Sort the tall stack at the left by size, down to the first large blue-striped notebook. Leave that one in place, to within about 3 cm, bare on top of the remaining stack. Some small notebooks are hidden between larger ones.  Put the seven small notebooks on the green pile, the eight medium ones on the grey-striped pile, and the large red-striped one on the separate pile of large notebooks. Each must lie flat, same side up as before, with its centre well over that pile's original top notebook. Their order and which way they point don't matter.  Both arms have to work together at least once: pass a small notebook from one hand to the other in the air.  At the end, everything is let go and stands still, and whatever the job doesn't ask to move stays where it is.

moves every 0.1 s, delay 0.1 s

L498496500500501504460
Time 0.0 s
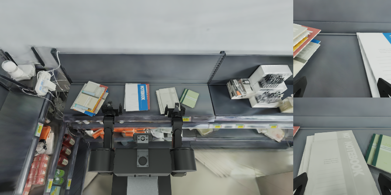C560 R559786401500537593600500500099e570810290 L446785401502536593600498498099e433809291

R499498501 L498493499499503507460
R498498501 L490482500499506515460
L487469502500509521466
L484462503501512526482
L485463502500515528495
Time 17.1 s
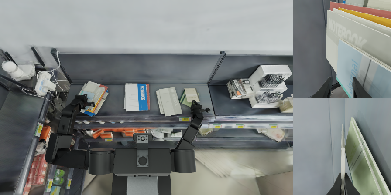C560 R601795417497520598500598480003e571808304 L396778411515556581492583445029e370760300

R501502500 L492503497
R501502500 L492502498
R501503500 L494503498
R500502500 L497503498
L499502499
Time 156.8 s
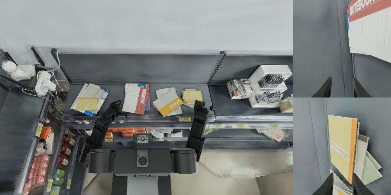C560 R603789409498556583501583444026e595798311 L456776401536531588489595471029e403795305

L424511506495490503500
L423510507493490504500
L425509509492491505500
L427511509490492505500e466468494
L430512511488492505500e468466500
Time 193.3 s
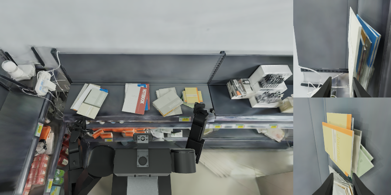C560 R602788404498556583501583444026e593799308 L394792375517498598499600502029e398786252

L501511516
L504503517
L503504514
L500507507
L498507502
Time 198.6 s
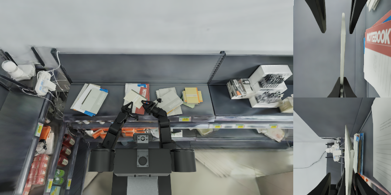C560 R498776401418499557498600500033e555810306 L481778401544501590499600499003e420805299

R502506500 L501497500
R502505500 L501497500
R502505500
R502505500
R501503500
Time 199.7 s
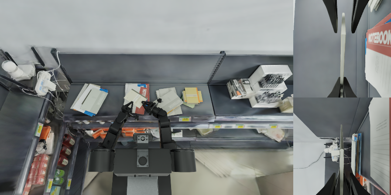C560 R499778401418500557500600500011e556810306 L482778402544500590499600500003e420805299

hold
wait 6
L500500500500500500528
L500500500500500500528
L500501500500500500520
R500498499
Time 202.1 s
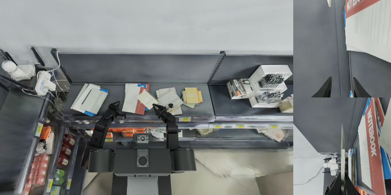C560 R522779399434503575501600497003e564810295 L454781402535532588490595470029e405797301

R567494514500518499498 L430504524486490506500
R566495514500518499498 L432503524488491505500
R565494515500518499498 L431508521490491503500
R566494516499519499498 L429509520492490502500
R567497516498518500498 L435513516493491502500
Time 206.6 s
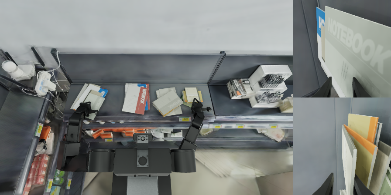C560 R602793417498522597499597478026e578806304 L399792403512557581490582443029e381777291

R500484503486499499500 L498484476508500498500
R501479503481498497500 L494488464513500498500
R503479497484498496500 L494499453514501497500e506499428
R504480492489498496500 L492499453517500497500e515500428
R503486480493499497500 L492501457520500496500
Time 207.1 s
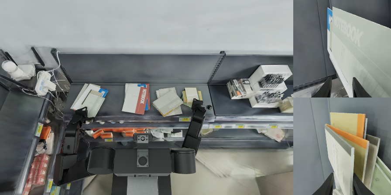C560 R601792415497552586497586448026e588801312 L396787388515540590492592461029e383777271

R503487472496499497500 L493504461522499493500
R503485475500499497500 L491512469518497493500
R505488479500500497500 L486517476514496495500
R504491489 L490527486510497495500
R506491496502500497500 L491537492506497496500
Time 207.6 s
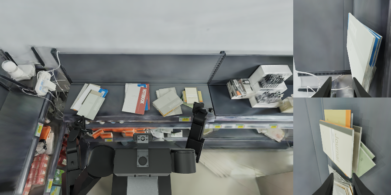C560 R600788406497557582499582443026e594799309 L394788373519505598496600496029e397784250

R506496497 L497532503502497496500
R505497497 L503521514500497496500
R505497497 L508500523503499498500
R506496497 L509493526503500498500
R505497498 L509495522502500498500e498507519
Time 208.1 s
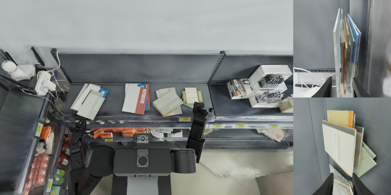C560 R601787405498556583500583444026e594798308 L393797376517501599498600499029e402789253

R503498499e497501502 L508495520
Re496502502 L505497513
R498500501 L501494509
R495501501 L500495505
R497501501 L500495505
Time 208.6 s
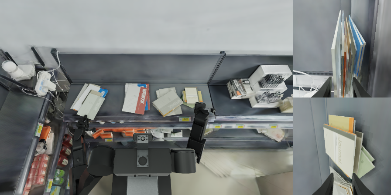C560 R603786404499556583501583444026e595798308 L396797380516501599499600499029e402791257

R497501501 L500495505
R498500501 L500495505
L500496504
L500498502
hold
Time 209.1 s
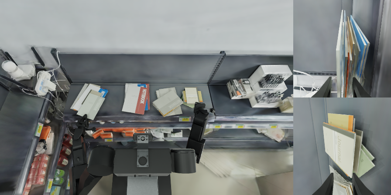C560 R602787404498556583501583444026e594798308 L396796381516500599499600500029e402791258

hold
hold
L500500501500500500472
L500500500500500500472
L500500500500500500485
hold
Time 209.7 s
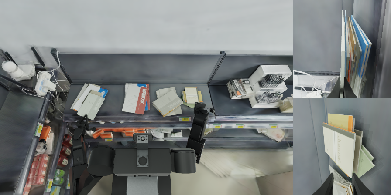C560 R602787404498556583501583444026e594798308 L396796382516499599499600501003e402791258

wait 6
L500493498501500499498
L500485496503500499498
L511478491503501500498
L522473487504502500498
L544473481504505500498
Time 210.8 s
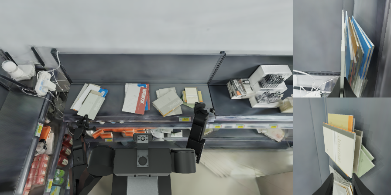C560 R602787404498556583501583444026e594798308 L398794381517500599500600500003e402791257

L558479479502506500498
L573483484501508500498
L579483490501510499498e508504497
L577479499503510499498e504508512
L575479505502511500498
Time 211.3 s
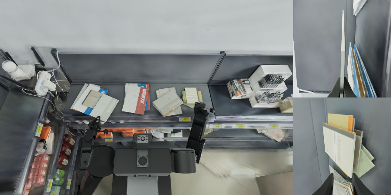C560 R602787404498556583501583444026e594798308 L425788376526502597499600498003e406792254

L574477511503511498498
L574470514506510498498
L575473513504510497498
L574474512504510497498
L572473513505509497498
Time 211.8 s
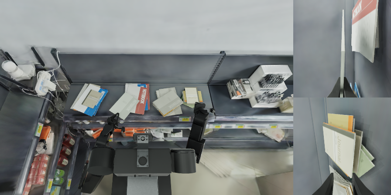C560 R602787404498556583501583444026e594798308 L460785382541506591497600495003e411800270

L572475512503510497498e525515553
L571477512502510497498e526512554
L569480513503510499498
L567486514501509499498
L566493515498509499498
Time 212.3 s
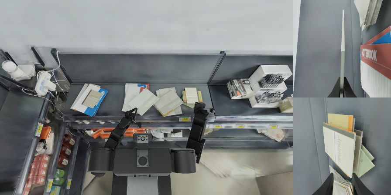C560 R602787404498556583501583444026e594798308 L493778389554505584496600497003e423806295

L561496516499508500498
L560496516499508500498
L558500515497509501498e530493542
L558500515497509502498e529490543
L549504513498507502498
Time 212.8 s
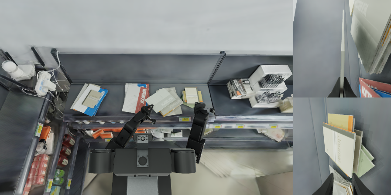C560 R602787404498556583501583444026e594798308 L522780397565512575492599492003e439806315

L543508510497506501498
L526513504497504502498
L512511504498501502498e500495511
L505503502e497497507
L503497501
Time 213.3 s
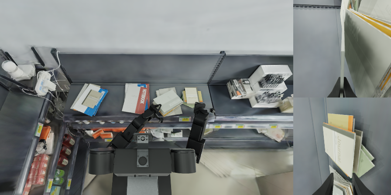C560 R602787404498556583501583444026e594798308 L535785400569518570488598487003e446803324

L499498502
L499498502
L499498502
L499498501
L499497501
L499498501
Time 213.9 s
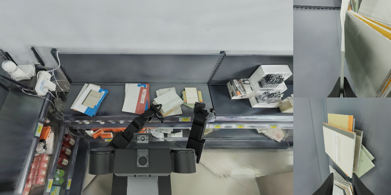C560 R602787404498556583501583444026e594798308 L536785401569518570488598487003e445803325

L500498501
L500498500
L500498500
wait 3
L501498500497500503528
L501497501494500506528
L503488501490501510520
L506481498485501513500
L504476496488500510500
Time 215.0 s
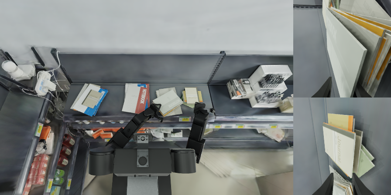C560 R602787404498556583501583444026e594798308 L534790401564541565470591472029e447800331

L501479492491500506500e517486521
L489490486495500502500e498496506
L478492489500498501500
L465490493504494495500
L459488499508491490500
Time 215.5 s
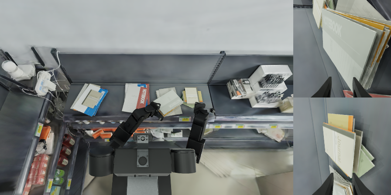C560 R602787404498556583501583444026e594798308 L530781397559552562463585464029e450795338

L447493500508488491500
L442491502509487491500e455512469
L439493505508488493500e451506472
L433502507504489498500
L432508510501490499500
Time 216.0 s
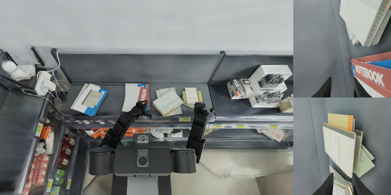C560 R602787404498556583501583444026e594798308 L504775401551532579481595474029e432800326

L435509509499491499500
L432513511497491500500
L433512511497491500500
L432516512497491501500
L432518512496491500500e460487476
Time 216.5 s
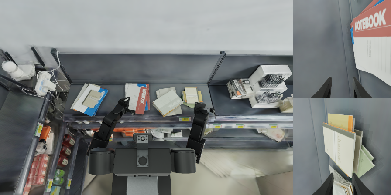C560 R602787404498556583501583444026e594798308 L472775407540529587486596474029e412797316

L430522512494490501500e462485477
L428521513495490502500
L432521513494491501500
L433523511491491501500
L434522510489491501500
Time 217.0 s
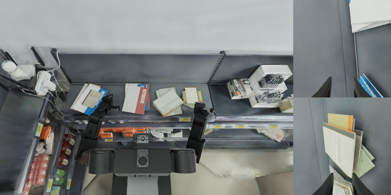C560 R602787404498556583501583444026e594798308 L440779414528533590489594469029e396789309

L435519510489492502500
L439516511488493502500e474473503
L439511513487492503500e474470509
L445510512489493503500
L457515509490496501500
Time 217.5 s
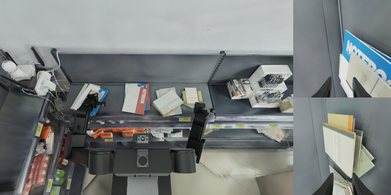C560 R602787404498556583501583444026e594798308 L410784419515550585490587451029e385778309

L475522505492498500500
L483522503495498500500
L494516500
L497510498
L499506498
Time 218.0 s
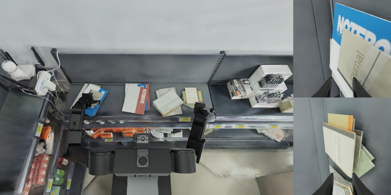C560 R602787404498556583501583444026e594798308 L401789422514556582491583445029e381773311

L499506498
L499506498
L499506498
L499506498
L499505499
L499503499
L500502499
hold
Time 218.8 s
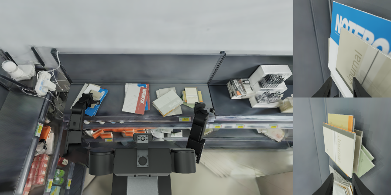C560 R602787404498556583501583444026e594798308 L401790422513557581491582444029e382773311

hold
L500507500
L500512500
L501513498
L502511496
L500506491
L497505485
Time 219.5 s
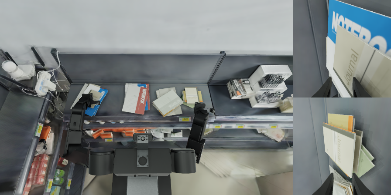C560 R602787404498556583501583444026e594798308 L400792422513556582491583444029e381774309

L494505474
L490505466
L489505463
L490504465
L491504465
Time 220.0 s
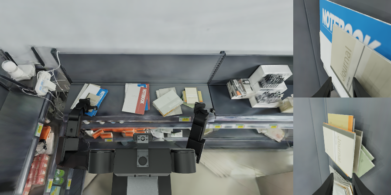C560 R602787404498556583501583444026e594798308 L396793410513556582491583445029e378773298

L491504465
L494504471
L496504478
L499502488
L501503493
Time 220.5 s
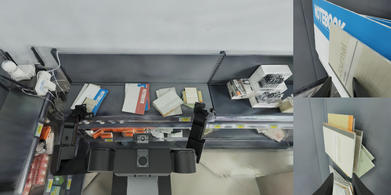C560 R602787404498556583501583444026e594798308 L392793398512556582491583445029e376771286

L502499496
L502496496
L500489494501500500500
L500483492504500499500e495492488
L496484480511500499500e499495466
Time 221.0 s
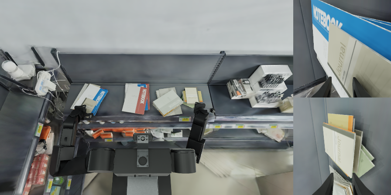C560 R602787404498556583501583444026e594798308 L392792396514557581492582444029e376771282

L490490470516501500500
L490502461518500497500
L492505462521499494500
L492507463521498493500
L488507467520497494500
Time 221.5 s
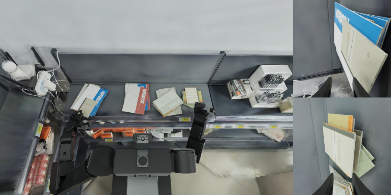C560 R602787404498556583501583444026e594798308 L389787382518525595494597476029e383774260

L486518477515496496500
L487530484510496496500
L492534492506497496500
L495534499503497497500
L502520511502499498500e506512514
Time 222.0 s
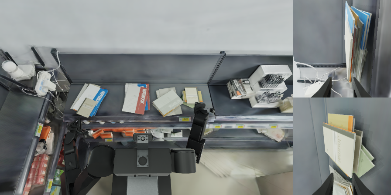C560 R602787404498556583501583444026e594798308 L385795372517502599498600499029e396784251

L505506521
L508496525
L507493525
L506493522
L505494519
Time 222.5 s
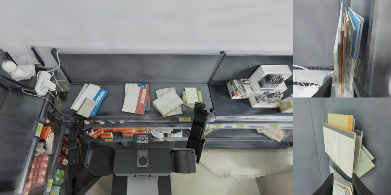C560 R602787404498556583501583444026e594798308 L388799380516500599500600500029e397788257

L503495513
L501495508
L499497505
L499496504
L499496504
L499496505
L499496504
